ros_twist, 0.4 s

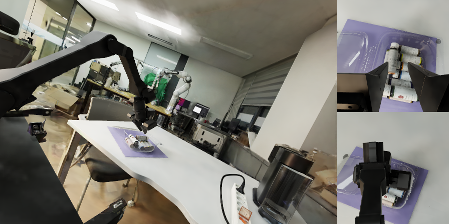R 551 76 86, 55 -8 -83, -6 -100 5, 35. Camera -10 -404 305, 83 55 -9, 54 -75 39

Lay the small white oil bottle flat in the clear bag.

twist: {linear: {x: -0.046, y: -0.027, z: 0.000}, angular: {x: -0.20, y: 0.22, z: 0.63}}
gripper: {position: 0.036}
